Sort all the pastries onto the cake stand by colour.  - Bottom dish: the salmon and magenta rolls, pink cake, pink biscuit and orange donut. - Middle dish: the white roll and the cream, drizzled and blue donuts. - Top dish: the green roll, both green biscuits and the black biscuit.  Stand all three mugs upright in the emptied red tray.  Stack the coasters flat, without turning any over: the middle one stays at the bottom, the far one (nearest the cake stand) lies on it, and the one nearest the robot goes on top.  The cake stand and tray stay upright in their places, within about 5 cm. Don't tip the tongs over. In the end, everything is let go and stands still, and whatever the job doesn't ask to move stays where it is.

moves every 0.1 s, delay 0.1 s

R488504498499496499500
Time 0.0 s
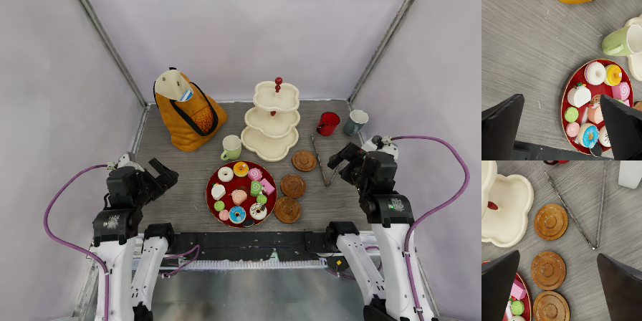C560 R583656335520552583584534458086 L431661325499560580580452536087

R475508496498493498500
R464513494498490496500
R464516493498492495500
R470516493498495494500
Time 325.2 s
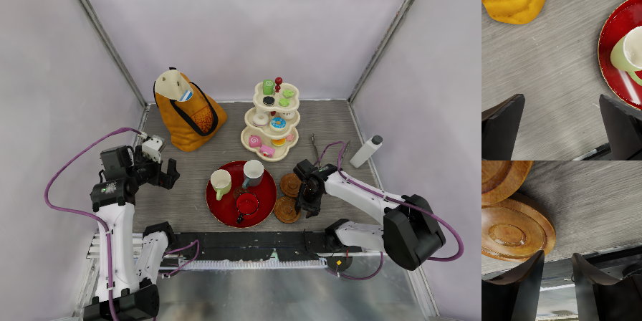C560 R555706307501600497593498464031 L432660335532561572591501459086

R496510507504501501500
R497511506503501501500
R497512504
R498512505
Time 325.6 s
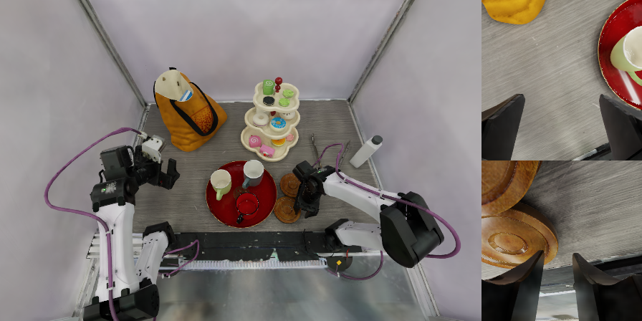C560 R555709307501600498593498464031 L432660335532561572591501459086

R498509505
R498506505503501501500
R498504504
R498504504
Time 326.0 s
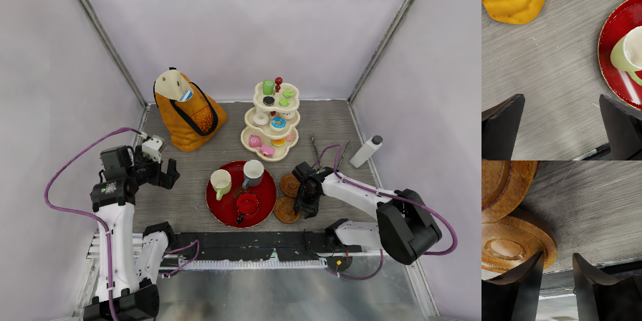C560 R555711307501600497593498464031 L432660335532561572591501459086

R498504504
R498504504
R498504504
R498504504
R498504504
R498504504
R498504504
R498504504
R498504504
R498504504
R498504505502501501468
R498504505502501501468
R501504503502501499479
R504504501501501497487
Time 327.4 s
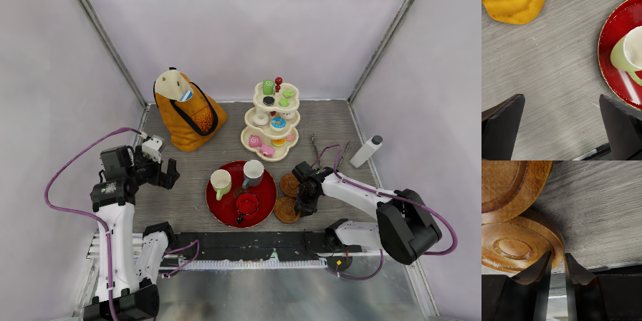C560 R553711308498600498593502464013 L432660335532561572591501459086

R504504501501501497487
R505504501501501497487
R508499495501501497490
R511494490501501497490
R515482483501501497490
R518469478500501497490
R514472482499501497490
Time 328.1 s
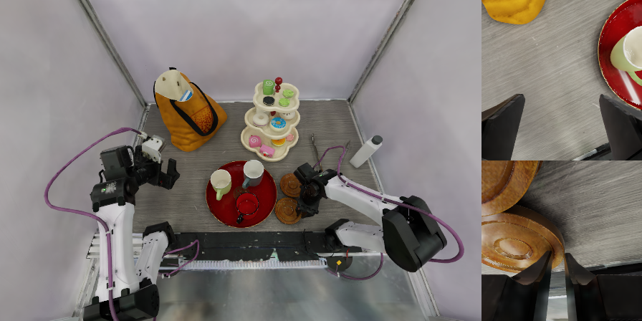C560 R555709306497600501593503464013 L432660335532561572591501459086

R510480487498501497490
R505487494498500497490
R502489499
R500489502
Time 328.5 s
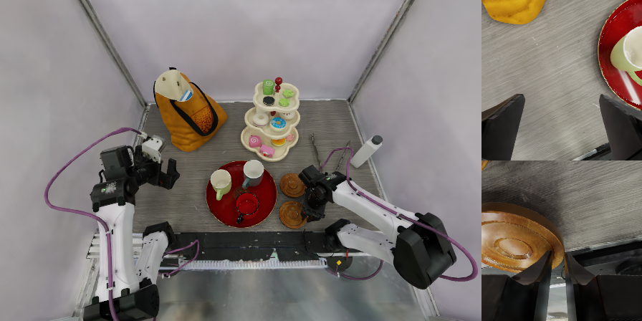C560 R558706302499600500593500464013 L432660335532561572591501459086

R499490503
R499491504
R499494503
R500497501
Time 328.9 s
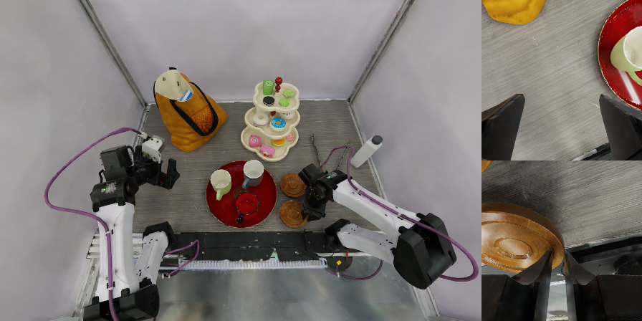C560 R558704302500600500593500463013 L432660335532561572591501459086

hold
hold
hold
hold
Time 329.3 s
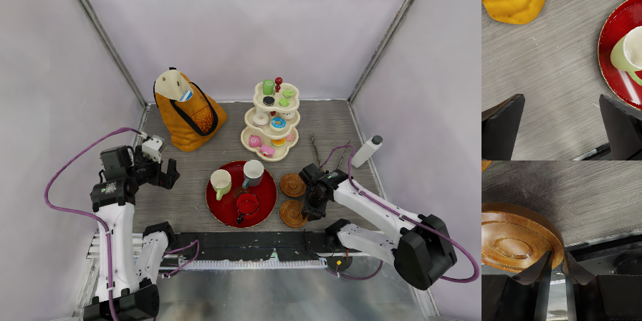C560 R558703302500600500593500463013 L432660335532561572591501459086

hold
R498497507
R498494513
R498492521
R500492524
R504492529
R506491534499497499490
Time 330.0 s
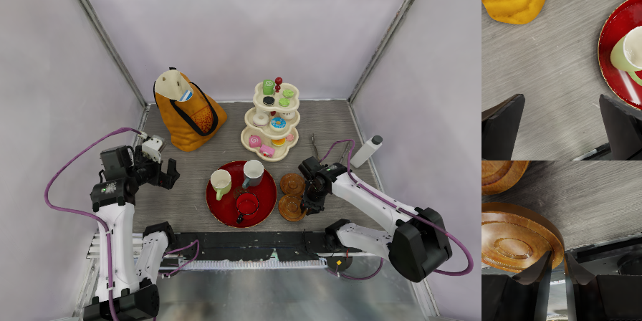C560 R557700308500600501592500461013 L432660335532561572591501459086

R508491540499497499490
R510492541499496499490
R512495540499496499490
R512498536499495499490
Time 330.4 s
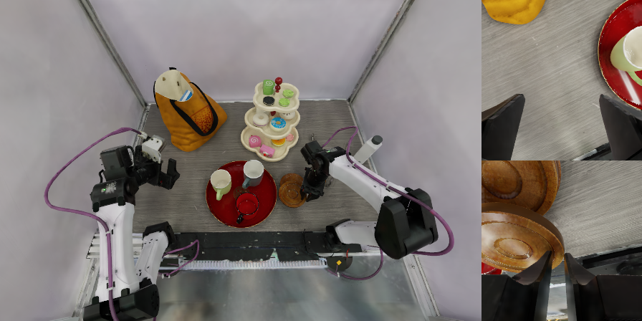C560 R558697321500600501592500460013 L432660335532561572591501459086

R510500525499495499490
R508505520499496500490
R507508517499496500490
R506508514
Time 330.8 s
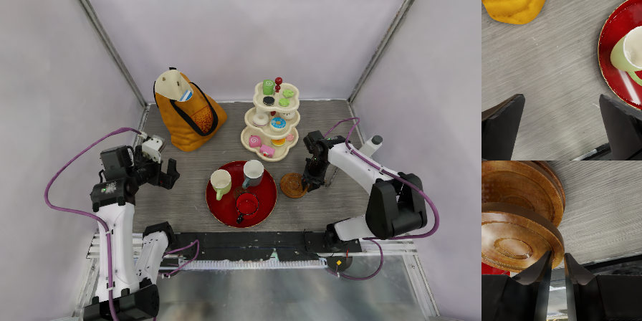C560 R561696329501600500592499462013 L432660335532561572591501459086

R504512512
R503513510
R503514509
R503513507
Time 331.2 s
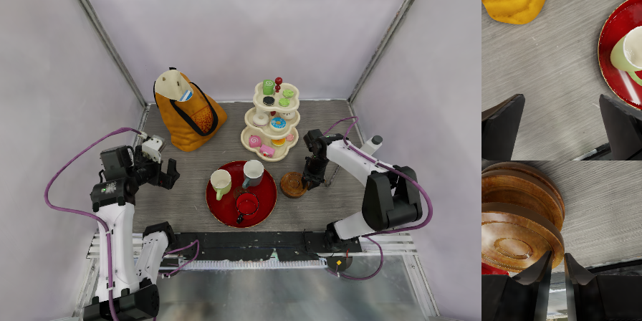C560 R561698332501600499593498463013 L432660335532561572591501459086

R503513504
R503514502
R503517500
R504519498
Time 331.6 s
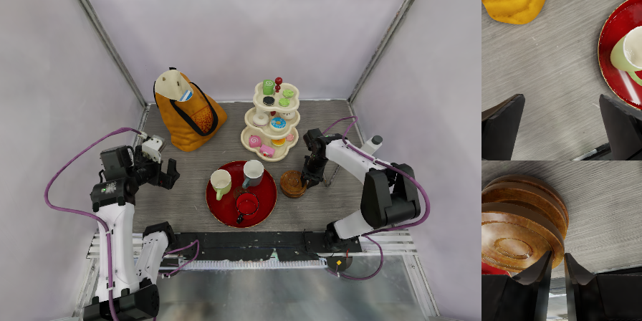C560 R561700334501600501593500463013 L432660335532561572591501459086

R504518495
R504515494
R504512494
R504511495
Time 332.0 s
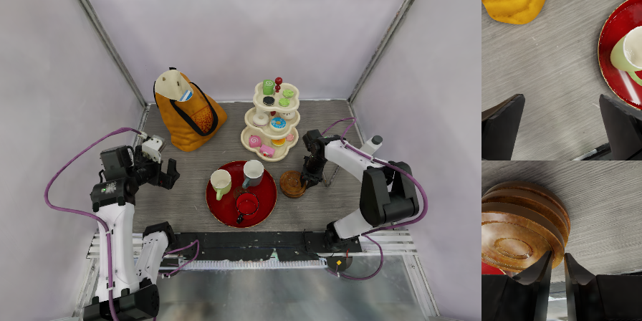C560 R561702335501600501593500463013 L432660335532561572591501459086

R505511494
R505511493
R504509494
R502506496
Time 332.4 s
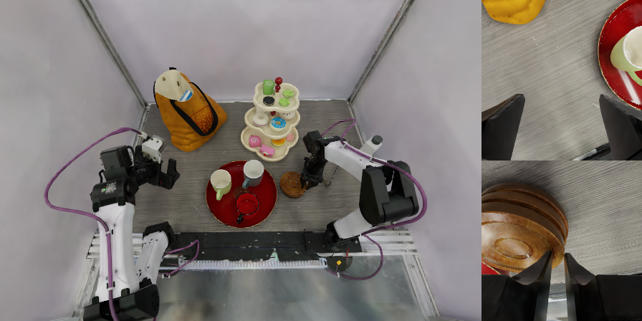C560 R562703334500600501593500463013 L432660335532561572591501459086

R502504497
R502504496
R502503496
R502503496
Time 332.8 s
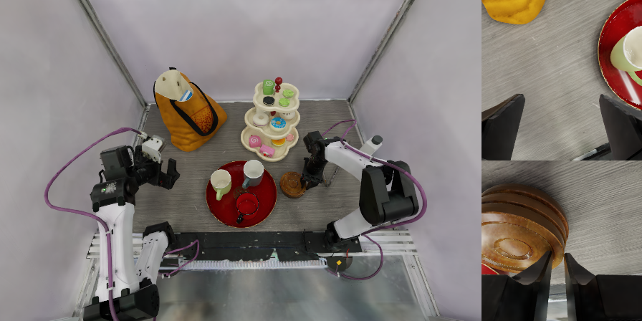C560 R562704334500600501593501464013 L432660335532561572591501459086

R502502497
R502502497
R501501498
R502501498
R502501498
R502501498
R501501498
R501501498
R502501498
R502501498
R502501498
R501501498500500499520
R501500498500500499520
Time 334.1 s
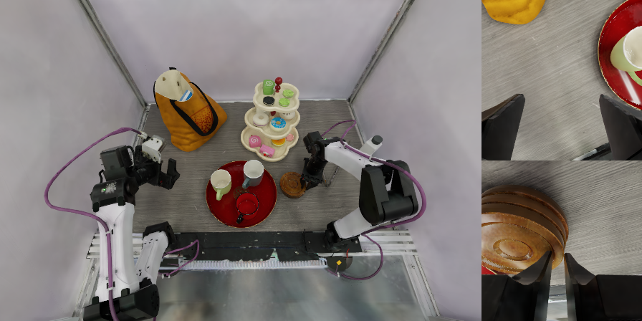C560 R562704334500600501593501464013 L432660335532561572591501459086

R501500498500500499518
R498500500
R497500501
R497500501
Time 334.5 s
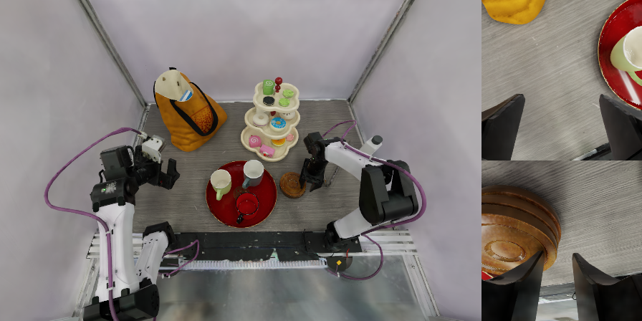C560 R563704333502600499593498464031 L432660335532561572591501459086

R497500501
R497493501
R497486500
R497475501
R496464501
R498453504507497500506
R498444511515493500506
R500443512522489499512
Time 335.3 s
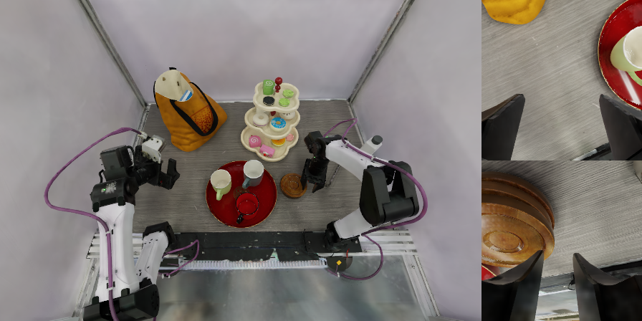C560 R564700331505600496594494465034 L432660335532561572591501459086

R501446512525486499508
R503451512526485499513
R503455512527484499508
R504458511527483499513
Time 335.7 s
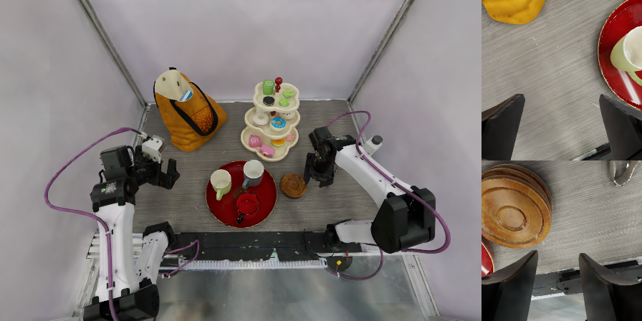C560 R566688332508598516597496477048 L432660335532561572591501459086

R503460510527482500508
R503462511528482501512
R502461513529482502507
R502460515530482503512
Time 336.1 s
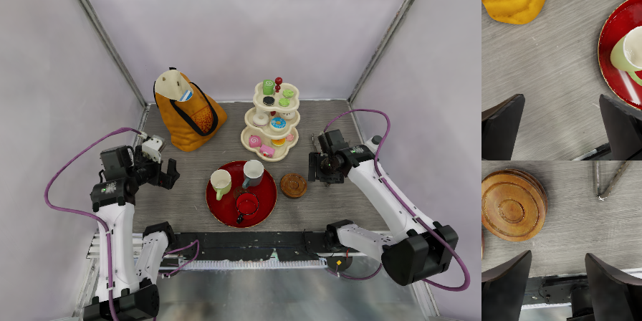C560 R569680331506593537600496492062 L432660335532561572591501459086

R501459516530482504508
R499458516530481506513
R496457516530479507508
R495455516531478508513
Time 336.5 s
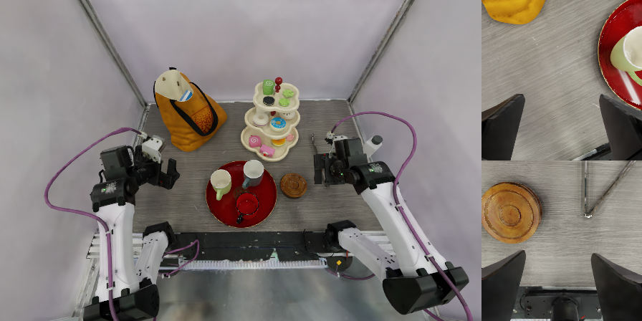C560 R574673331501583556600496505075 L432660335532561572591501459086

R493453516532477509508
R489460515526480508506
R484467514520483506500
R481472513515486505500
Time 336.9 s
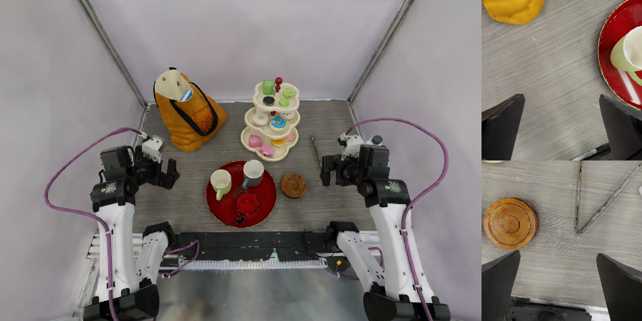C560 R577666332491571570599498514085 L432660335532561572591501459086

R483476512512489505500
R486477511512492505500
R488477511512493504500
R489478510511495504500
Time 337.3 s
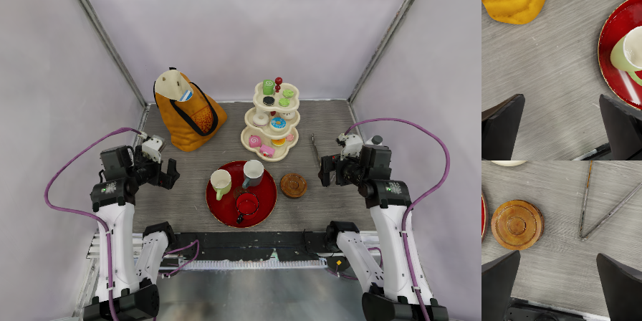C560 R575665333485568572598499522085 L432660335532561572591501459086

R492482507509497503500
R496486505506498502500
R498490502504499501500
R499493501
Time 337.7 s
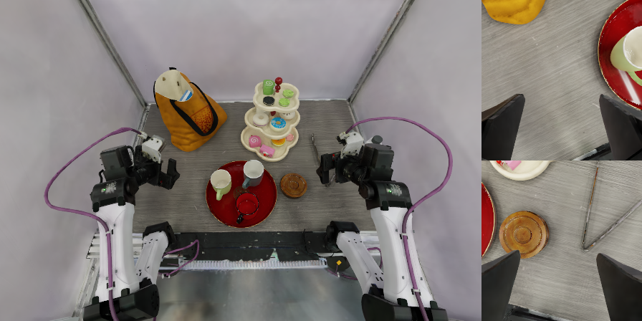C560 R573662335480562576597500525085 L432660335532561572591501459086

R500495501
R502497501
R502499500
hold
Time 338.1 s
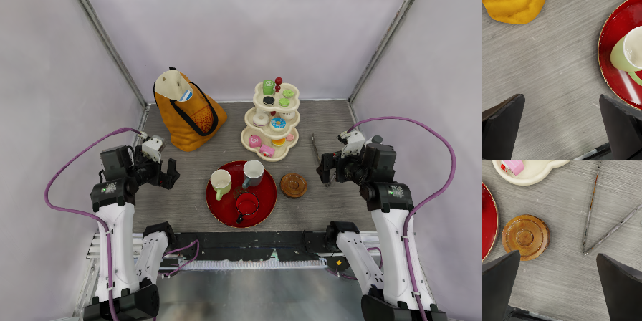C560 R573660335480560577597499526085 L432660335532561572591501459086

hold
hold
hold
hold
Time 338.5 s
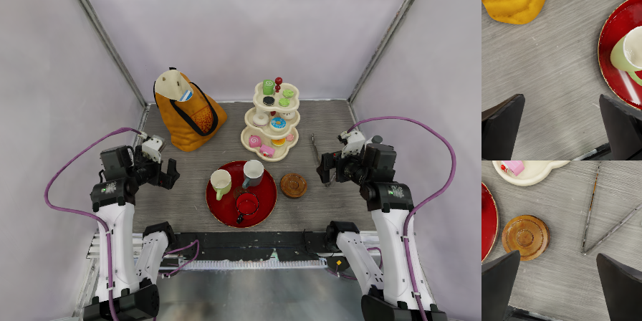C560 R573660335480560577597499526085 L432660335532561572591501459086

hold
hold
hold
hold
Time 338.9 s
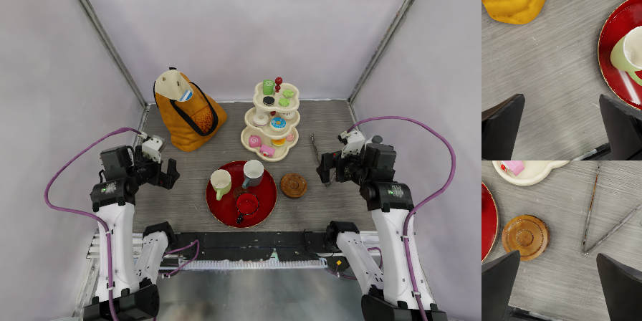C560 R573660335480560577597499526085 L432660335532561572591501459086

hold
hold
hold
hold
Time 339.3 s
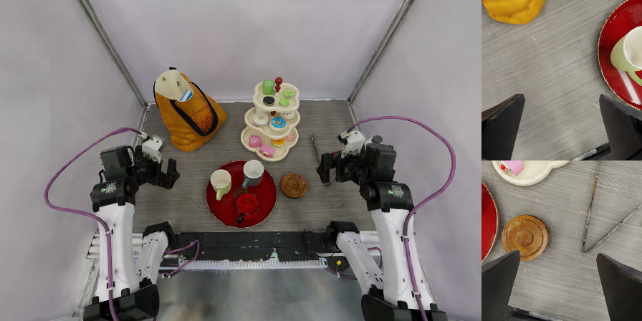C560 R573660335480560577597499526085 L432660335532561572591501459086

done
